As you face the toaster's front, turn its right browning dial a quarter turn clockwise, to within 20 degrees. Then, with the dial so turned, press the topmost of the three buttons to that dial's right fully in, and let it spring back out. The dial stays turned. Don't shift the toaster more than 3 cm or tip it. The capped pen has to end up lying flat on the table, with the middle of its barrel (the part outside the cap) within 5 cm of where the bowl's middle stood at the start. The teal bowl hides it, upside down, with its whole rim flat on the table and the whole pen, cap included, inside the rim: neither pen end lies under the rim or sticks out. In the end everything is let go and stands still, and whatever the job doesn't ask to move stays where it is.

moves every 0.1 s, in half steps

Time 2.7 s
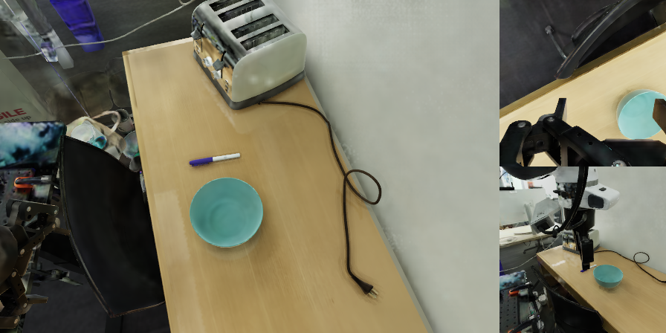C563 R431624273508599514517485597088e319515296

R531518538495496502460
R563536574490492502460
R592554607485490504460
R607568624482488505469
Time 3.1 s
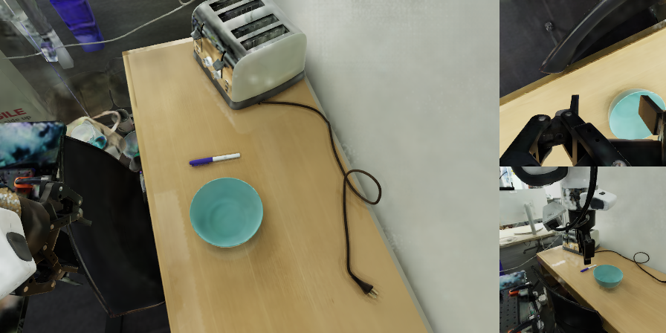C563 R438628283508599510512489599060e326514298

R614576623482488507480
R617578616480490506489
R617582607480490506500
R618584603480490504500
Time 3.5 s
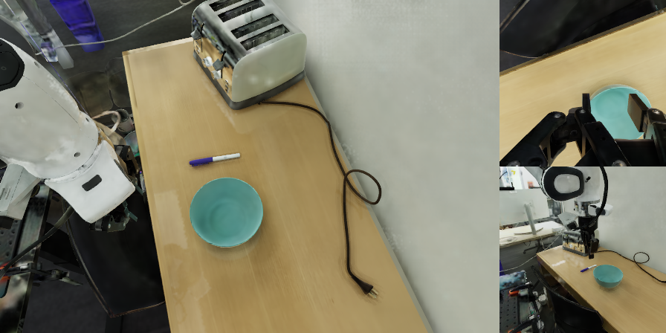C563 R452639303505600502506498600044e345515302

R616588602480490504500
R616592602480490504500
R616596602480490504500
R616600602480490504500
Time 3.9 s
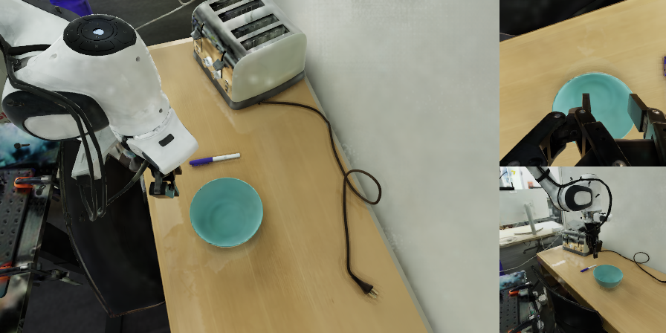C563 R466652319503600494500506600044e365522309

R612598596480490504500
R606596591483490503500
R597590581483492503500
R588582572482494505500
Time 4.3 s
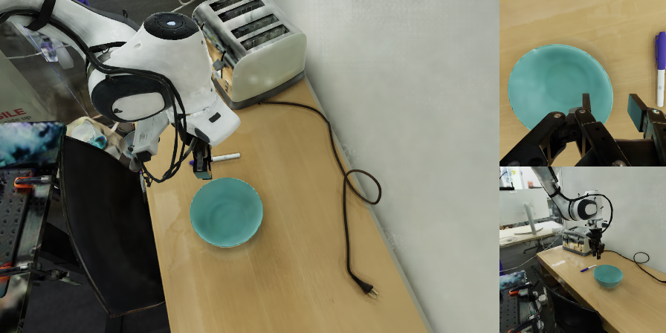C563 R479666334503599488495512599044e381533317

R565554546487496505500
R544530524489498504500
R525510502492500503500
R515496491493502501500
